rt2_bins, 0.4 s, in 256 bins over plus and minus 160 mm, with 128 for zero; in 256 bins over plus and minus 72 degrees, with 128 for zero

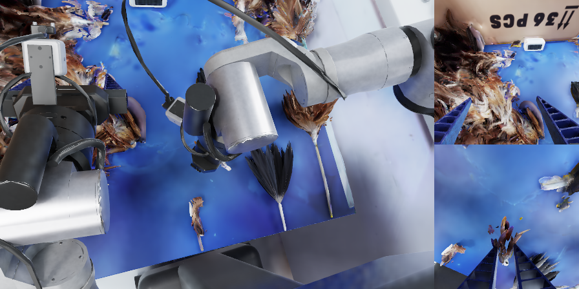R 282 -11 63, -2 -3 -100, 64 -77 1, 25. L 437 215 185, 80 -14 -59, -16 -99 1, 103. Camera 182 160 711, 17 -27 -95, -26 -94 22

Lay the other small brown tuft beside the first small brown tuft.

0 101 151 127 128 131 111 255 128 128 128 128 128 128 0
